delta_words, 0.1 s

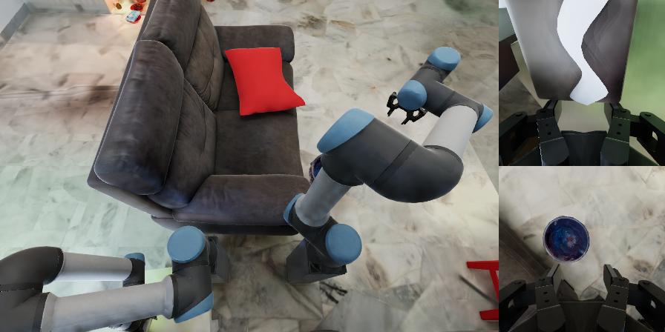R 588 742 634, 9 99 9, 71 0 -71, 50. L -434 1248 -102, 31 92 -22, 28 13 95, 50. Camera 1612, 0 87 48, 100 0 0

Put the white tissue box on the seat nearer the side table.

R right 0 tipaway 0 open 1 L left 9 up 8 away 2 tipleft 1
